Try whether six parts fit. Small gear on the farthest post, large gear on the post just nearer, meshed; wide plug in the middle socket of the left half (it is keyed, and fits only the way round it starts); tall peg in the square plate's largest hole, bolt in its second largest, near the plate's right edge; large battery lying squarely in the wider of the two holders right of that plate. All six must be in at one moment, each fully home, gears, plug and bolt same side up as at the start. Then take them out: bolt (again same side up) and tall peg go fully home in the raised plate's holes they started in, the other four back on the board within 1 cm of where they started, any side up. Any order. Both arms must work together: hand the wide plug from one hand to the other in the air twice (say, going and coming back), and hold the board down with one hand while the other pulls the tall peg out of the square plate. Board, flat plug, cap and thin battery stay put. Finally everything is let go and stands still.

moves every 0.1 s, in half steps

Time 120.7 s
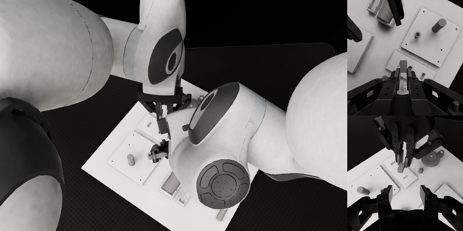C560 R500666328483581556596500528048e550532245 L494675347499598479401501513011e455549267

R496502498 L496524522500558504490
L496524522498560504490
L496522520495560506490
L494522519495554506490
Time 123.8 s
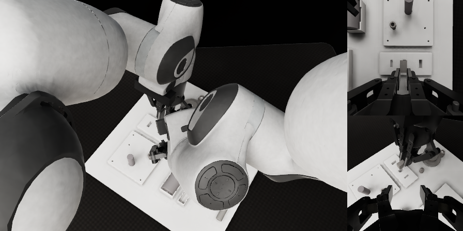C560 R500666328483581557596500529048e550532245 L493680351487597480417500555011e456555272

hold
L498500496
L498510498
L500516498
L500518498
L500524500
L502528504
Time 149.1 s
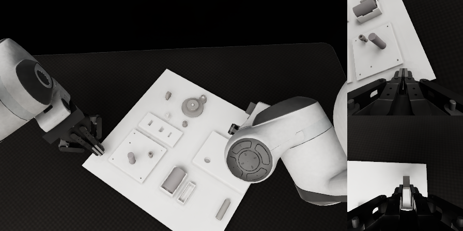C560 R552681338529581551586502449011e556536254 L452686331547584473423525441001e430546266

R519534496
R520538498
R516536498
R514532502
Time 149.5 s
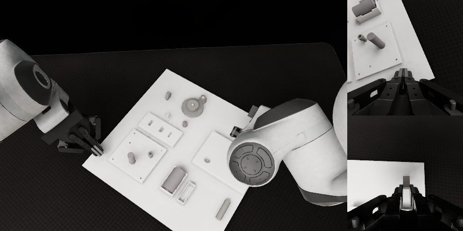C560 R553683337529581551586502449011e556537255 L452687331548584473423525441001e430546266

R510526503
R509524505
R509522505
R509522505
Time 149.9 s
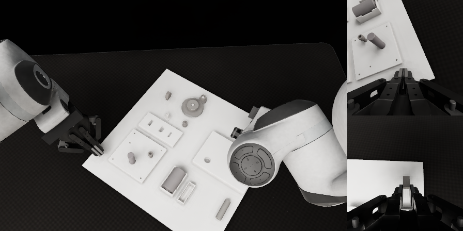C560 R554684337529581551586501448011e556537256 L452687331548584473423525441001e430546266

R505520507
R501516508
R497510508
R495504506
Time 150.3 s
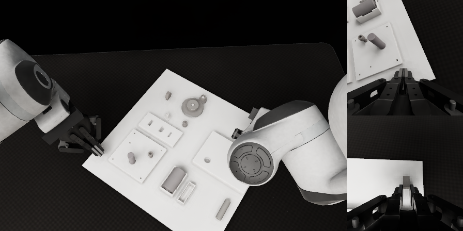C560 R555686338530581550585500448011e556539258 L452687331548584473423525441001e430546266

R498498502
R498496500
R500494498
R500494498
R500494498
R500494498
R500494498
R500494498
R500494498
R500494498
R502494498
R500494498
R500496498
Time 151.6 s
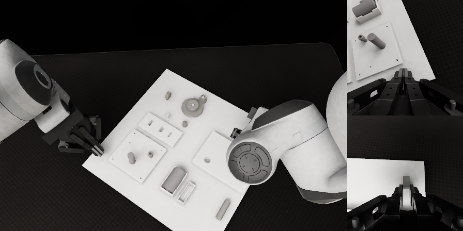C560 R554686338530581550586501448011e556539258 L452687331548584473423525441001e430546266

R502496496
R502498496
R502500496
R503500494
R503500494
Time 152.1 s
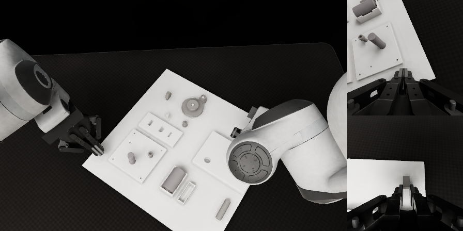C560 R554686338530581550586501448011e556539258 L452686331548584473423525442001e430546266

R502500496
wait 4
R500504500
R500510500
R500512500
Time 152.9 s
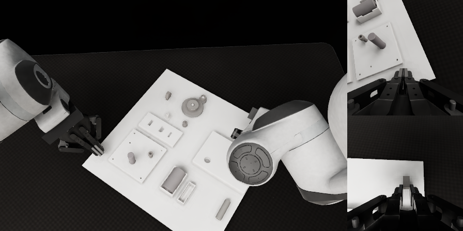C560 R554686338530581550586500448011e556539258 L452686331548584473423525442001e430546266

R500516500
R498516500
R498518500
R498518502500502500521
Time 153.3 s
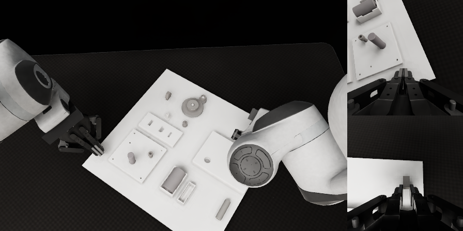C560 R555686338530581551586500449011e556539258 L452686331548584473423525442001e430546266

R498516502500502500521
R496516502500502502521
R494516501500502502510
R494516501
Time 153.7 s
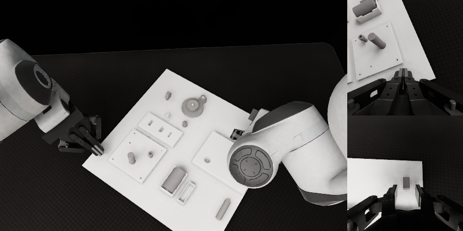C560 R555686337530581551586500448032e556539258 L452686331548584473423525442001e430546266

R496516502
R498514504
R499508508
R499504510
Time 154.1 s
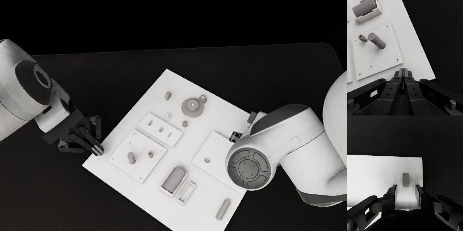C560 R555688337531581550585500448032e555540259 L452686331548584473423525441001e430546266

R499500510
R499498508
R500486502 L500504498
R500474500 L500508500
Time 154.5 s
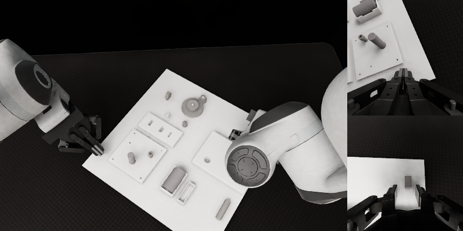C560 R554688338530581551585500448032e555540259 L452686331548584473423525441001e430546266

R500462498 L500510500
R500450496 L500514500
R501440492 L500516500
R501432490 L500520500
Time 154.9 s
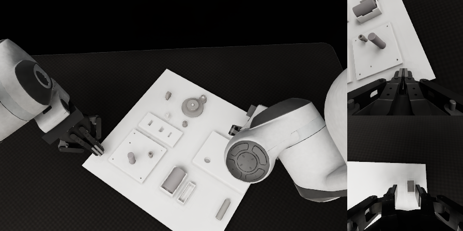C560 R554685340531580551585501448032e556539258 L452686331548584473423525441001e430546266

R502428482 L500522500
R505424476 L500524500
R498410478489500505500 L500528500
R492398481483500510500 L500530500
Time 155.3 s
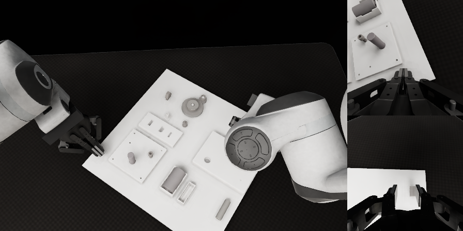C560 R553677342531581549585500447032e557535252 L452687331548584473423525441001e430547266

R492406481483500510500 L500528502
R479408492485498512505 L500528502
R466416498482500514505 L500526502
R453424503480500516500 L500526504
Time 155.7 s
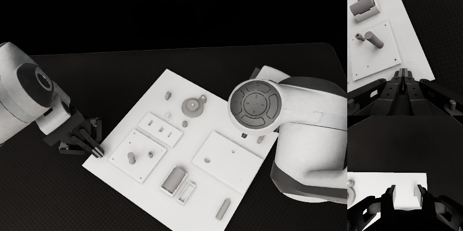C560 R549665344526587541584501445037e559531244 L452688330547584473423525441001e429547266

R438438515480498516508 L500524504
R433452525480498514508 L502524504
R432462535481498512506 L502524504
R429480542481500512508 L502524504
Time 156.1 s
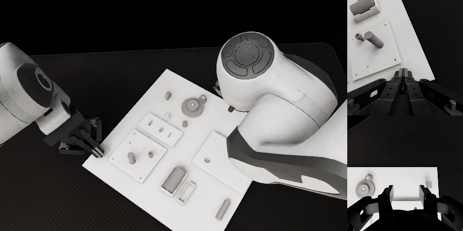C560 R539658348520592532583502444045e557531243 L452688330547584473423525441001e429547267

R426500550478500514508 L500524504
R426518554478500514507 L502524504
R427538556476498515505 L502524504
R429550559476498515505 L500522504
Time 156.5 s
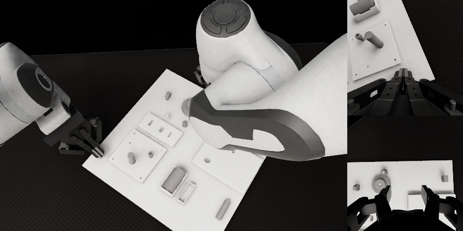C560 R528659355514596523582502442055e554534250 L452688330547584473423525441001e429547267

R433552557476498515506 L500522504
R438560553476500515500 L502522504
R440566548476500515500 L500522504
R445568544476500517500 L500522504
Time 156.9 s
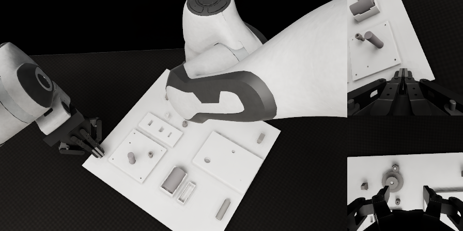C560 R519669362509599512580500440058e552543262 L452688330547584473423525441001e429547267

R454570535480498516500 L502522504
R465564528482498514500 L502522504
R473554521485496512500 L500522504
R478542516487496511500 L500522504
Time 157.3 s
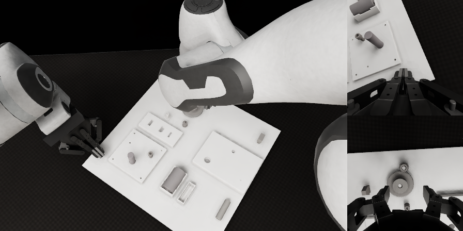C560 R515680365504600504579499439058e551552272 L452688330547584473423525441001e429547267

R479528512491496511500 L502522504
R483520508493496509500 L502522504
R485512504495494508500 L502522504
R488510503495494506500 L500522504
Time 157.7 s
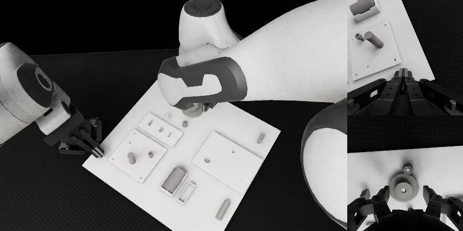C560 R514685366502600501579499439058e551556275 L452688330547584473423525441001e429547267

R488508501497494506500 L500522504
R490510501497494506500 L502522504
R490510501497494506500 L502522504
R490506503499494506500 L500522504
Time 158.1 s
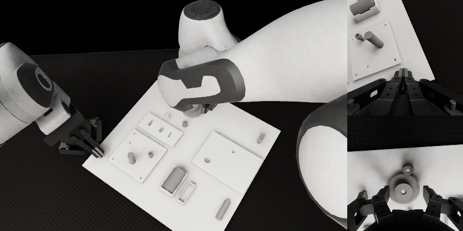C560 R514687366502600500579498439058e551557276 L452688330547584473423525441001e429547267

R489500505499494506500 L500522504
R489496505499494506500 L502522504
R489492505501494506500 L502522504
R489492505501494506500 L500522504
